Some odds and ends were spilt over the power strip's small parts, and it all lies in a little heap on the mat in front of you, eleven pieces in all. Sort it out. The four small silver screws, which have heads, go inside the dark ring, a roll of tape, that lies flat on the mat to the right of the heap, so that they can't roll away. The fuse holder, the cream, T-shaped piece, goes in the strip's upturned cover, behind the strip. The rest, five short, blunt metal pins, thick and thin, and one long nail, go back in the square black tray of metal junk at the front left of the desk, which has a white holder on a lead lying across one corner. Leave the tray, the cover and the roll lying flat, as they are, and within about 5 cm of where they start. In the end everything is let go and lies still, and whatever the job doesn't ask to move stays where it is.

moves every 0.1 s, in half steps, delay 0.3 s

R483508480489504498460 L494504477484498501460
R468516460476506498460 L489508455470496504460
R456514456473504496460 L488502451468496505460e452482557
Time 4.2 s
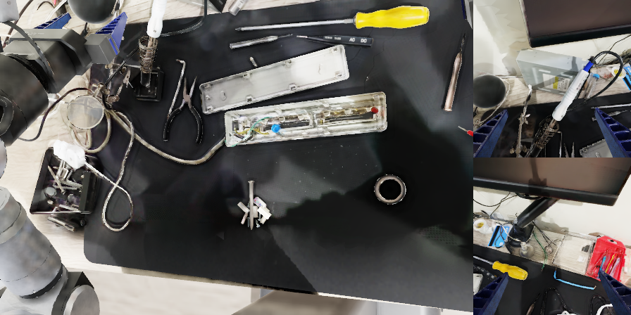C567 R530618315481559578597500524104e556588200 L397618320515558580598499482104e382614215

R458514457473506496460 L487504449466496505460e440474558
R456516456473506496473 L485504450467496507472
R457516455473506496489 L490504451466496505487
R457516455473504496500 L479512444461498511500e345372559
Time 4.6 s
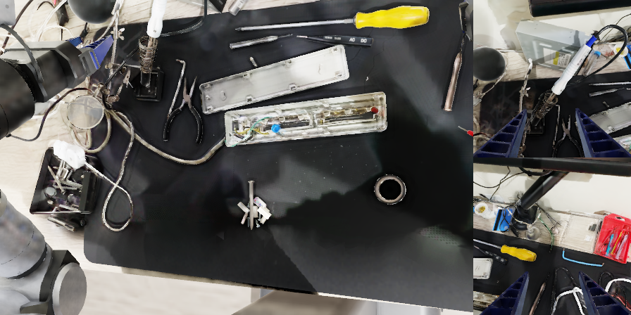C567 R524621307485572568598502518050e557588205 L395621310512575566599497486051e375610223

R458514457473504496500 L478510448463498510500
R458516457473506496500 L483508451467498507500
R456516456473506496500e502472563 L483508449466496505500e459420535
R455516454473504496500e504466562 L483508449464494506500e469426532
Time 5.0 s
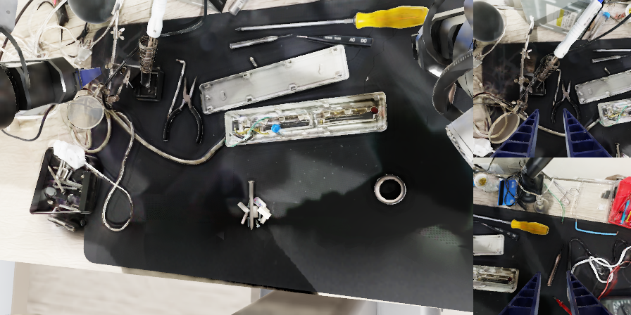C567 R515625298491585553599503512031e556587216 L393622299507590544599497490030e348591235

R466518455473504494500 L483508451465494508500
R461518454472506497500 L485508450464496506500
R457518455472506497500e486476558 L485508448464496506500e490452520
R463516460475506496500e493464555 L488504472480496505500e487456513
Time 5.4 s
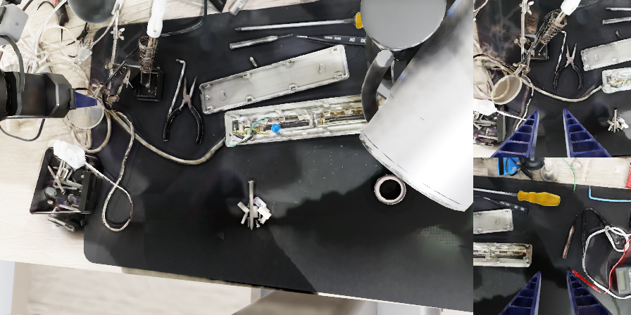C567 R507629288495594535600503506031e555584229 L390624287503598519600498494030e340576242

R475512468480504496500 L494500496
R478510474482504498500
R487506486491502499500e501476521
R490506489493500498500 Le489460504
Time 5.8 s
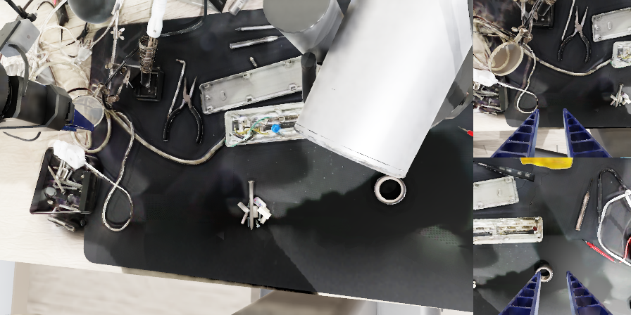C567 R499632279498599516600502501031e551580239 L388625279500600500600500497030e338568246

R491506486490502497500 Le487452504
R489506485491502499500e498478520 L496500501
R492504488494502500500e506468519
R496502493495502497500 Le490458501
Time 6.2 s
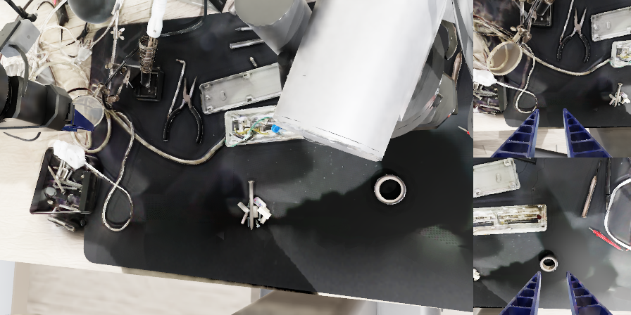C567 R495634275499600508600501499031e550577244 L388625279500600500600500497030e337564246

R493504492495502497500 Le489450504
R492504490494500500500e501476515
R492504490494500500500e506466517
R499502498
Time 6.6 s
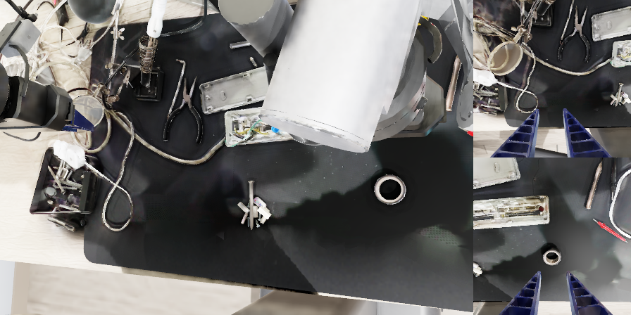C567 R493635273500600504600500497031e550574247 L388625279500600500600500496030e336560246

Le494468502
Re503490503 Le496470501
Re503490503
hold
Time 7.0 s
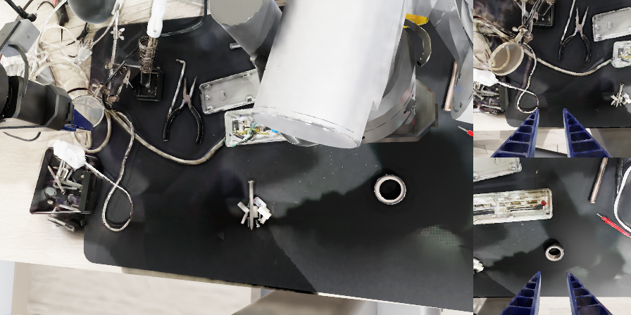C567 R492635271500600500600500497031e550571249 L388625279500600500600500496030e336558246

hold
hold
hold
hold
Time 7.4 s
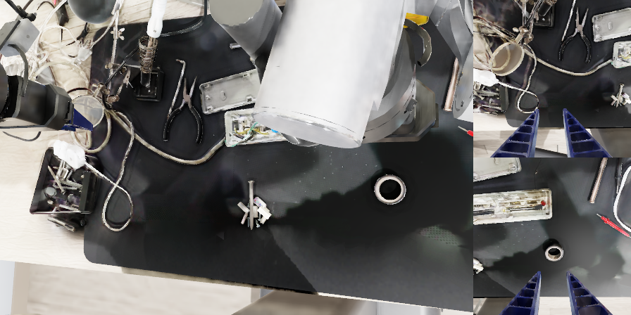C567 R492635271500600500600500497031e550570249 L388625279500600500600500496030e335555247

hold
hold
hold
L518512490500488500500
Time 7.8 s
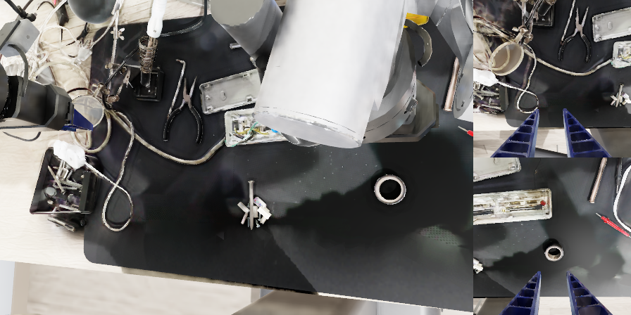C567 R492635271500600500600500497031e550569249 L388625279500600500600500497030e335555247

L535524480500478500500
L549532471500476500500
L549534469500476500500
L547534465498478501500e520518521
L547534465498476501500e522516522
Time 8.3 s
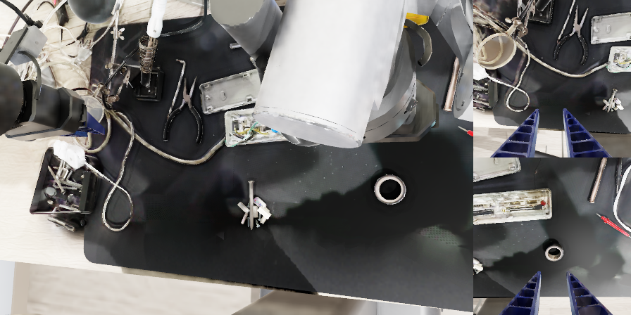C567 R492635271500600500600500497031e550569249 L393628277500600500600500509030e337557248

L551532470500476500491
L550532468499476498491
L548532467500476500495
L547534465498476501500
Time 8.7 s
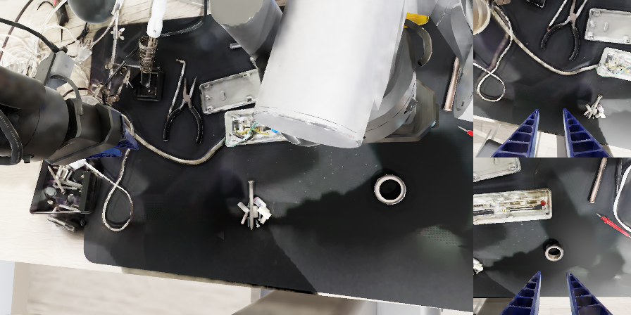C567 R492635271500600500600500497031e550569249 L403635271500600500596500529028e342563253

L549534464498476501500e536528519
L548534467498474501500e536524519
L549532469500476500500
L549534469500476500500
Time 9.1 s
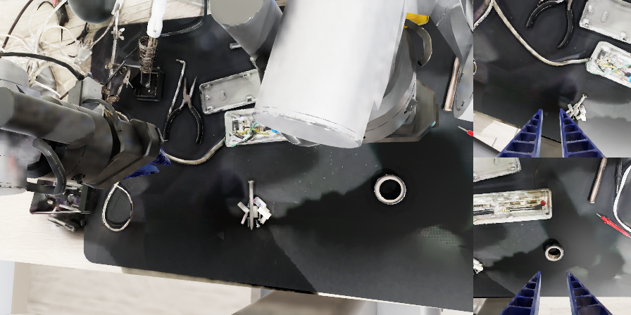C567 R492635271500600500600500497031e550569249 L414642265500600500588500547022e349572256

L545536466498476501500
L546534468498474501500e544528511
L546534468500474500500e546524512
L545532472500476500500
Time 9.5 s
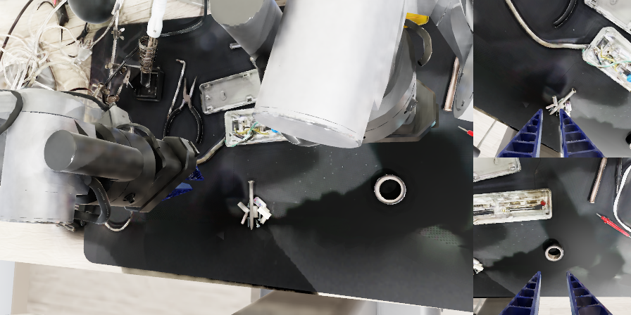C567 R492635271500600500600500497031e550569249 L424649259500600500577500564022e358579259

L529520480498488501500
L522518484501488502500
L524520483501484502500e528506507
L522518478498488501500e525502511
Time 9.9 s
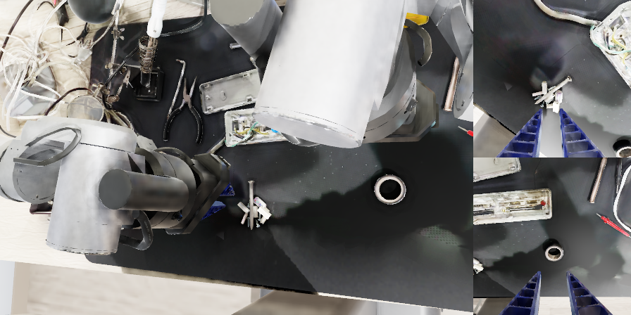C567 R492635271500600500600500497031e550569249 L434655253501600500564500577022e367585260

L518514490500492500500
L516512490500494500500
L514510491500494500500
L510508492e514494510
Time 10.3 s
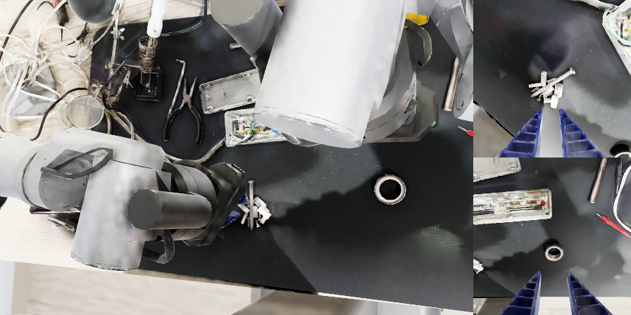C567 R492635271500600500600500497031e550569249 L438659249500600500556500583022e372587261

L508508493e513488513
L509506497500498500500
L511506494
L509506495500496500500
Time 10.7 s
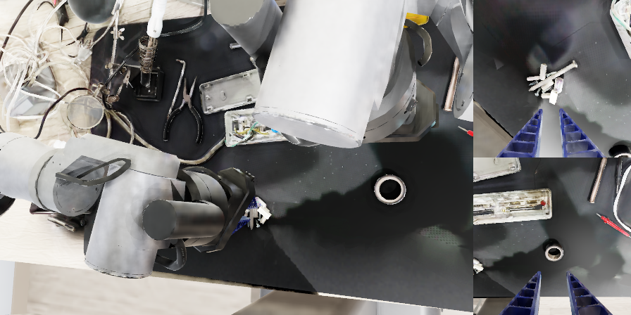C567 R492635271500600500600500497031e550569249 L441661248500600500553500585022e375588261

L504504494
L501502497e505492509
Le503490509
hold
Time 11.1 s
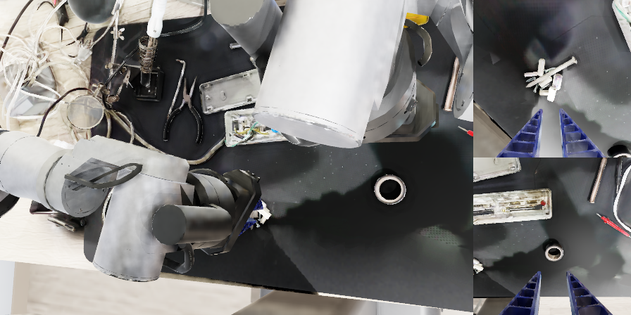C567 R492635271500600500600500497031e550569249 L443662247500600500552500586022e377588262

hold
hold
L500506500500502500500
L500510500500504500500
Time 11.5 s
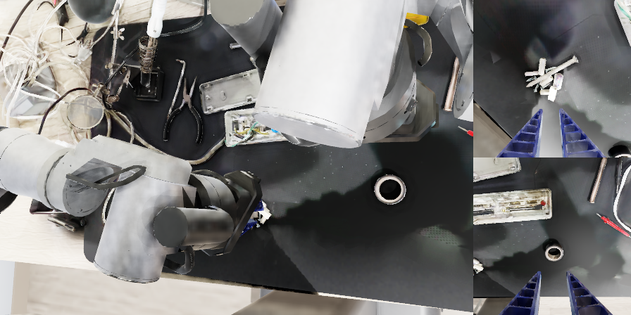C567 R492635271500600500600500497031e550569249 L443662247500600500551500586022e377587263

L500512500500506500500
L502514499
L501512497500504500500
L501512497500506500500
L502512499500506500500
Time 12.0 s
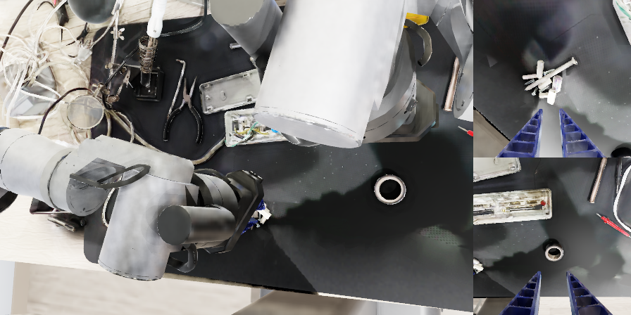C567 R492635271500600500600500497031e550569249 L443664247500600500554500584022e377587262

L500512500500506500500
L501512497500506500500
L501512497
L501512497
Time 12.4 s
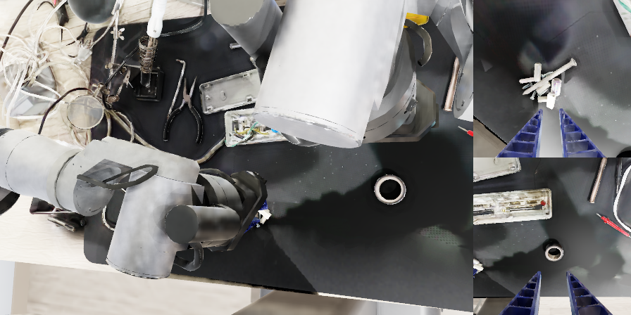C567 R492635271500600500600500497031e550569249 L443666247500600500557500582022e377587262

L499510498
L501508497
L501508497
L501506497
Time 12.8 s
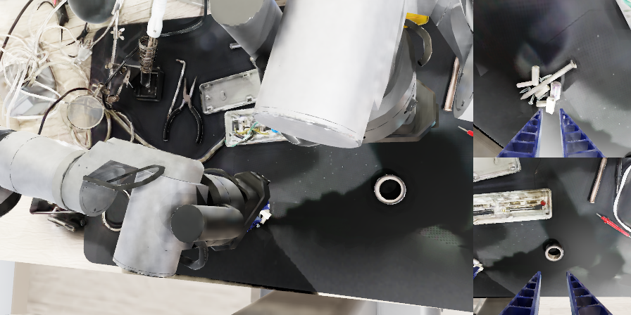C567 R492635271500600500600500497031e550569249 L443668247500600500559500581022e378588262

L501504497
L501504497
L501506497
L501506497
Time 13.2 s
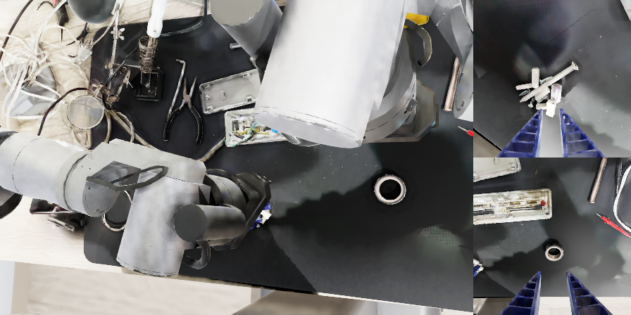C567 R492635271500600500600500497031e550569249 L443670247500600500559500581022e378588262

L501504497
L501504497
L501504497
L501504497
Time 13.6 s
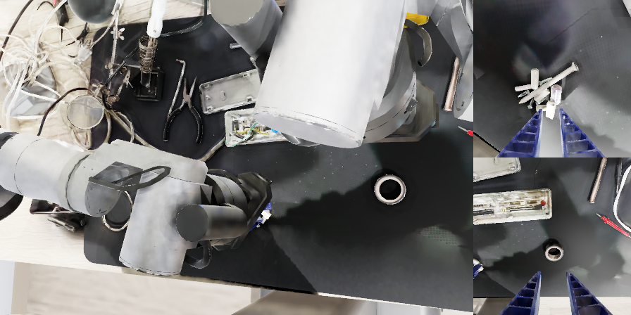C567 R492635271500600500600500497031e550569249 L443670247500600500559500581022e378589261

L501504497
L501506497
L501506497
hold
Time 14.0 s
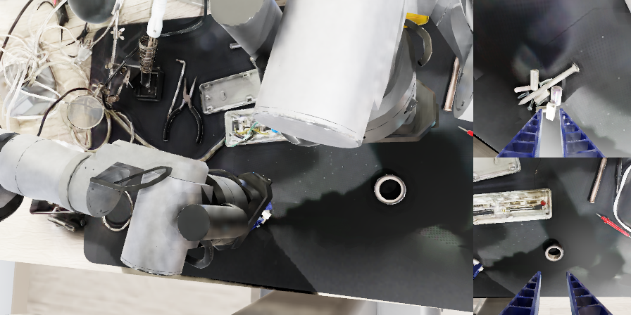C567 R492635271500600500600500497031e550569249 L443671247500600500559500581022e378589261

L500500500
hold
L500498500
L500496500
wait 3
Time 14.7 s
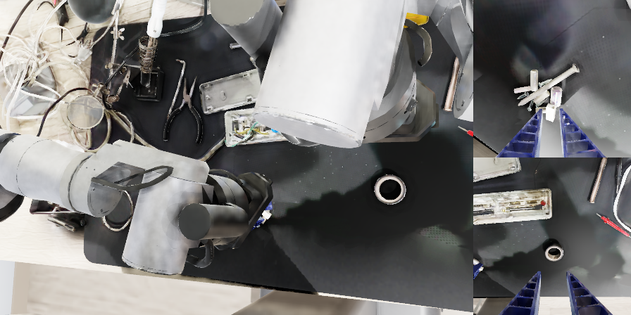C567 R492635271500600500600500497031e550569249 L443671247500600500559500581022e378589261

hold
hold
hold
hold
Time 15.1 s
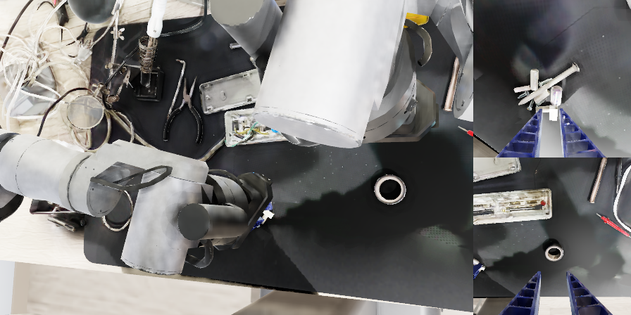C567 R492635271500600500600500497031e550569249 L443671247500600500559500581022e378589261

L500498500500500500494
L500498500500500500494
L500500500500500500489
L500500500500500500490
L500500500500500500492
L500500500500500500495
L500500500500500500495
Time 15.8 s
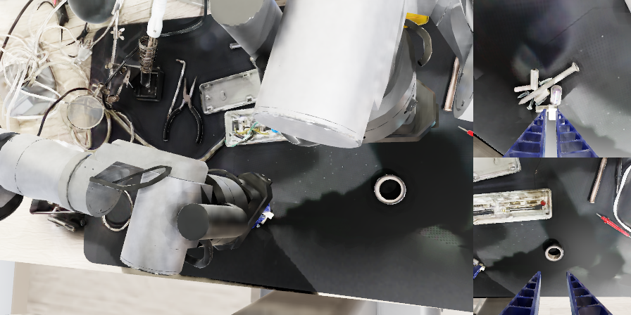C567 R492635271500600500600500497031e550569249 L443671247500600500559500581011e378589261

L500500500500500500495
L500492500500500500504
L500482500
L500466500
L502454499
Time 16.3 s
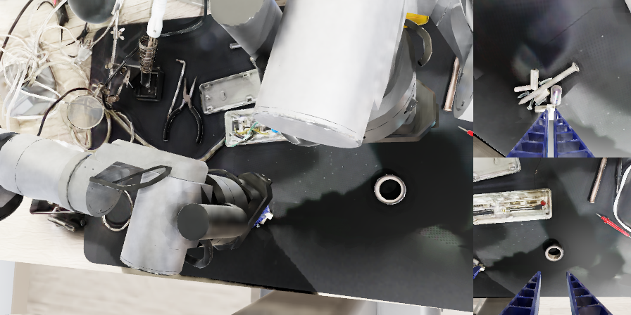C567 R492635271500600500600500497031e550569249 L443671247500600500559500581008e378588261

L503470501
L503490501
hold
hold
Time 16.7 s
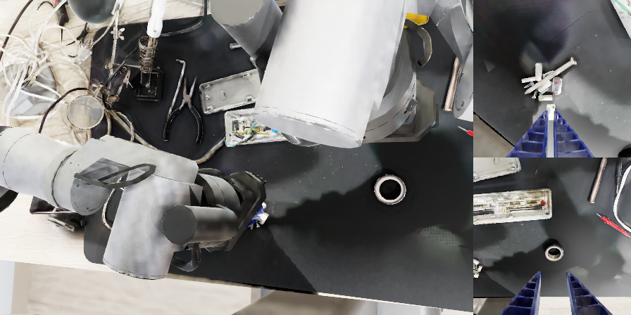C567 R492635271500600500600500497031e550569249 L443664247500600500559500581008e378586263

hold
L501496523500506500500
L503490546500514500500
L505488566502514499500
L506488568500514500500
L504490568500512500500
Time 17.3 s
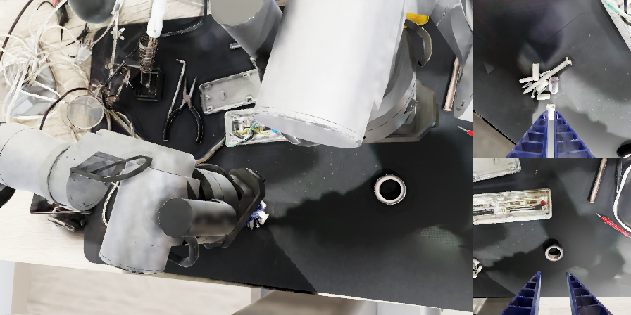C567 R492635271500600500600500497031e550569249 L443663250500600500562501578008e378585264

L505490570502512499500e501486508
L504492568502514499500e504490507
L503494566500514500500
L506496568500514500500
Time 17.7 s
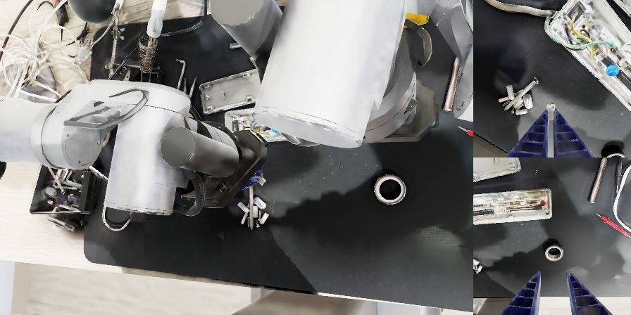C567 R492635271500600500600500497031e550569249 L444660263500600500571501571008e378579268

L505496570502512499500
L504498568502512499500
L504500568500514500500
L506502568499514498500
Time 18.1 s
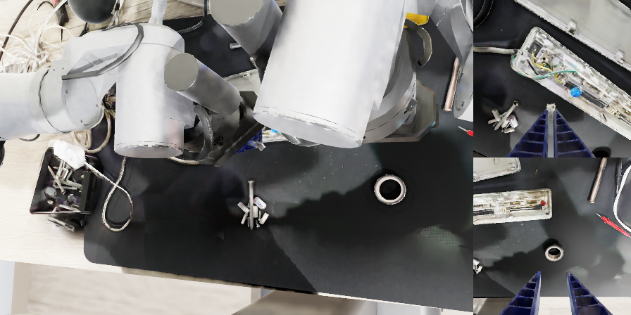C567 R492635271500600500600500497031e550569249 L444659277499600500579501562008e380576270

L505502570502512499500e527502504
L503508566500512500500e532506502
L502514563498512501500
L501528552500512500500
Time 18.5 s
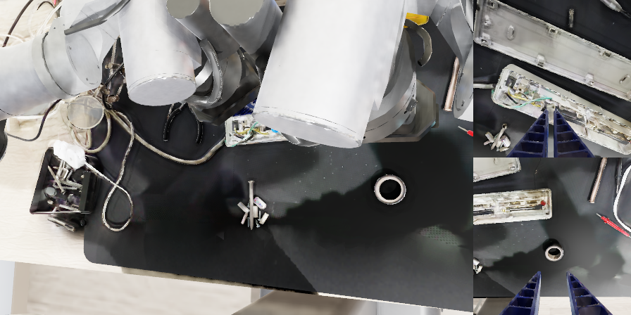C567 R492635271500600500600500497031e550569249 L445659291500600500585500552008e384574272

L503540539502512499500
L499540517500508500500
L497534505500504500500
L497520499500502500514
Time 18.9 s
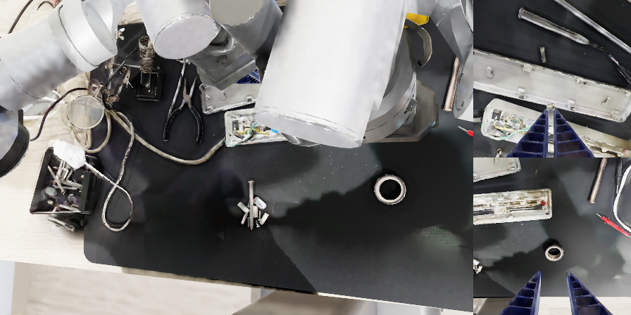C567 R492635271500600500600500497031e550569249 L446663302500600500591500542008e391575272

L497510499500502500509
L500496500
L499486498
L499464498
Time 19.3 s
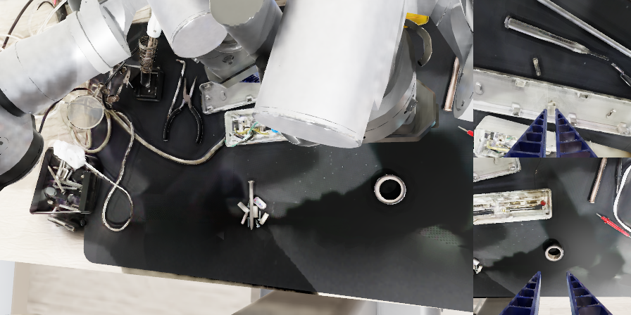C567 R492635271500600500600500497031e550569249 L446668304500600500592500539014e394576271

L501446502
L503464503
L503488501
hold
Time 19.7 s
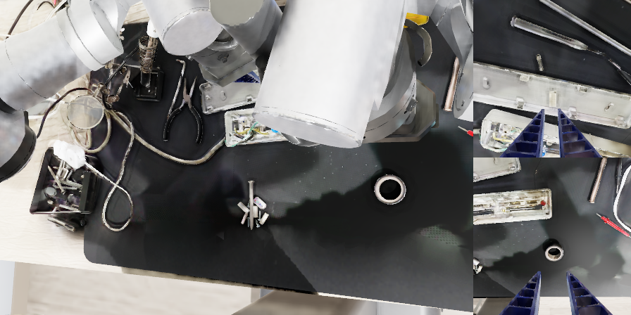C567 R492635271500600500600500497031e550569249 L445663303500600500592500539017e393575272

hold
hold
L495500479500506500500
L492500456500512500500
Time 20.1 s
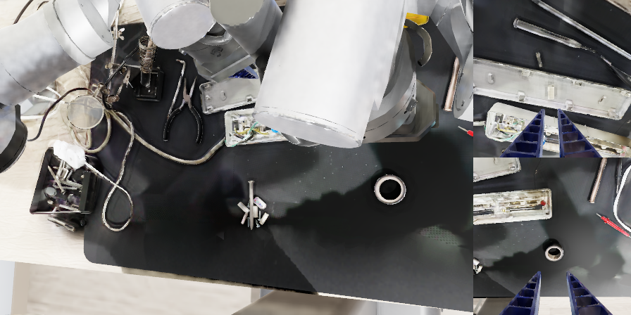C567 R492635271500600500600500497031e550569249 L446660303500600500592500539017e391573273

L490504440498516501500
L489502436498516501500
L488502434500516500500
L488504434500516500500
L488506434500516500500
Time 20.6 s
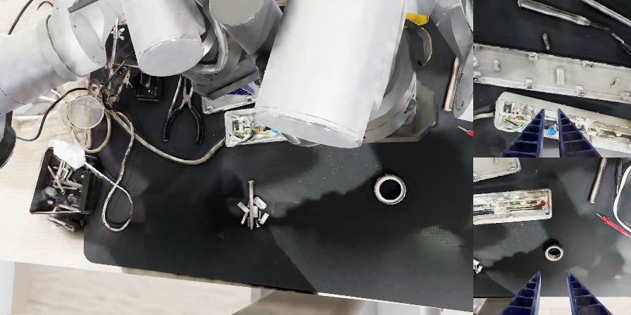C567 R492635271500600500600500497031e550569249 L444660295500600500595500531017e386574272

L489506436500516500500
L489508436498516501500e480524484
L489508436498514501500e481528481
L491510436500514500500
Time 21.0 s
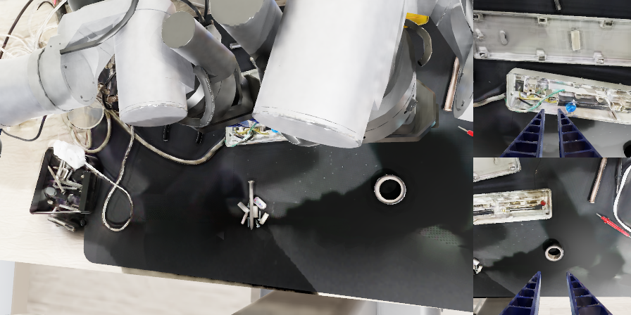C567 R492635271500600500600500497031e550569249 L441660282500600501598500521017e380575270

L490512440500516500500
L493510460498510501500
L494508468498506501500
L493508467500508500500
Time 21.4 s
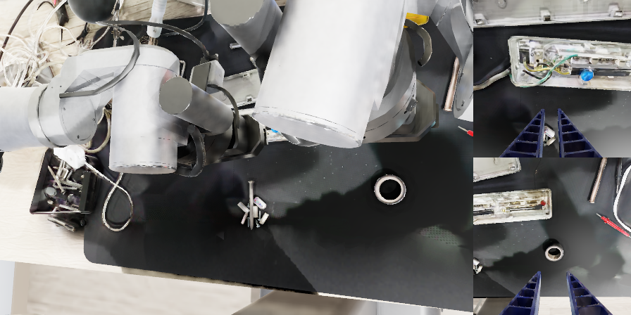C567 R492635271500600500600500497031e550569249 L439662270500600501599500510017e376579267

L492508465500508500500
L493506473500506500500
L495506479500506500500
L496506482
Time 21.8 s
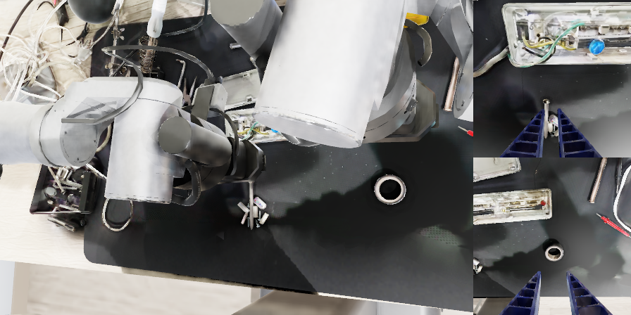C567 R492635271500600500600500497031e550569249 L438664263500600500600500505017e375581266

L497506484
L497504484498502501500
L497504486498504501500
L497504486e495512491
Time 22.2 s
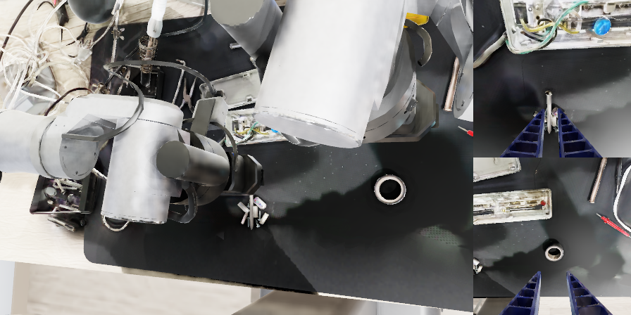C567 R492635271500600500600500497031e550569249 L437665259500600501600500502017e374582265

L498504488e494512489
L501502491
hold
hold
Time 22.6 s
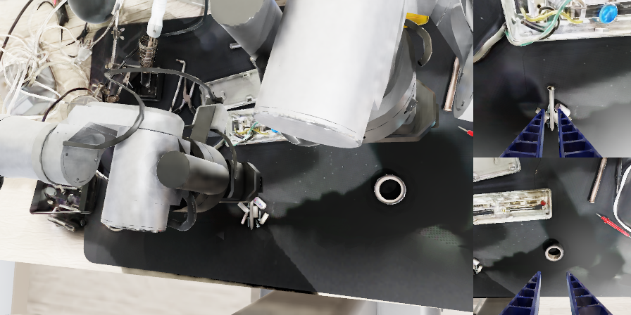C567 R492635271500600500600500497031e550569249 L436665257499600500600501500017e374583264

hold
L500514500
L500530500
L499532498
L499526498
L499518498
